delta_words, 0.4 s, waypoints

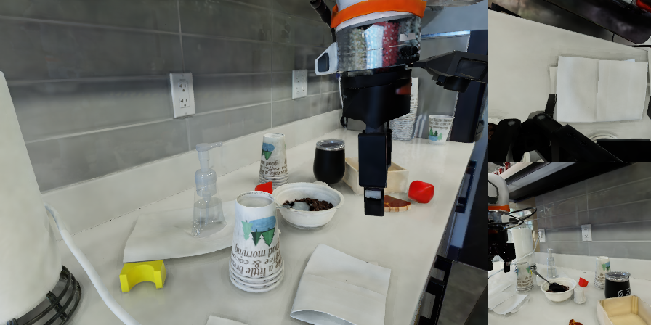R 173 170 343, 10 99 -4, -46 1 -89, 88. Camera 320, -1 31 95, 100 3 0

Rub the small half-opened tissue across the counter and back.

R left 1 tipright 1
